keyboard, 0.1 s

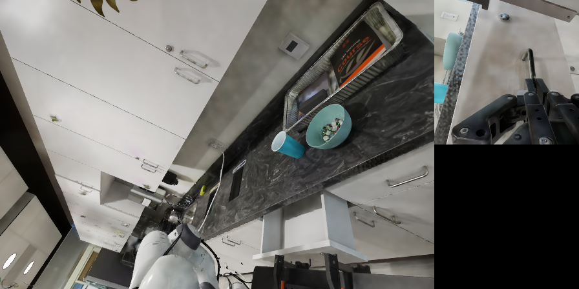R -561 657 539, 99 12 10, -10 97 -24, 8. Camera 529, -38 20 90, 47 88 0

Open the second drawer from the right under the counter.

> a2 s4 x8
